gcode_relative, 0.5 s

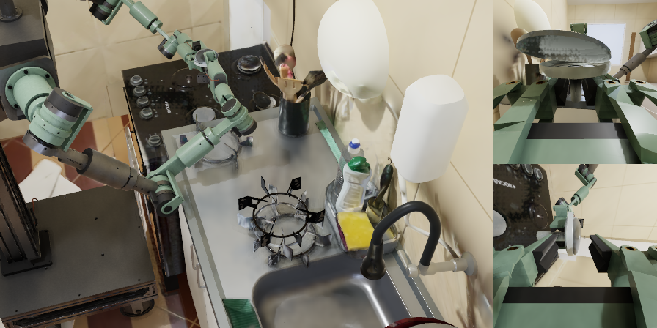R 502 -24 138, 4 96 -28, 2 27 96, 45. L 502 10 101, 7 -96 28, -100 -6 3, 20. Camera 147 -1614 1430, 20 65 -74, 96 -29 0

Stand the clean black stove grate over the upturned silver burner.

T1 G91 G1 X4.6 Y-66.9 Z7.7 A-0.7 B15.1 C-17.3 S44.8
T2 G91 G1 X-4.9 Y57.9 Z-33.6 A5.1 B0.8 C7.3 S0.0
